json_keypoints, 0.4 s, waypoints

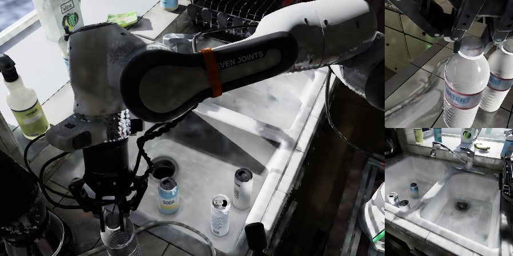R 521 501 231, -26 43 -87, 87 50 -1, 29. Camera 248 707 847, 31 -58 -75, -88 -47 0
{"arm": {"points": [551.4, 449.5, 334.8, 499.2, 488.5, 231.0, 541.9, 513.3, 230.6]}}

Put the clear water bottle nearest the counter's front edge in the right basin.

{"arm": {"points": [549.8, 443.8, 355.1, 511.3, 490.0, 250.7, 528.7, 499.9, 250.6]}}
